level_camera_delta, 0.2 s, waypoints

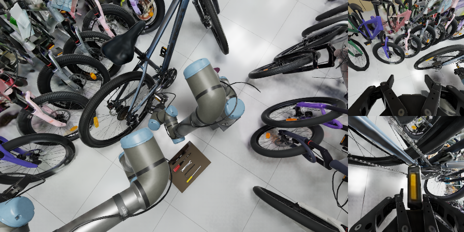R -77 1252 381, 13 65 75, 34 -74 58, 42. L -593 709 -121, -29 88 36, 78 0 62, 88. Camera 1579, 0 98 20, 100 0 0

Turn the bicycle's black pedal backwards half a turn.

R499514496504499497499 L500500500500500500500
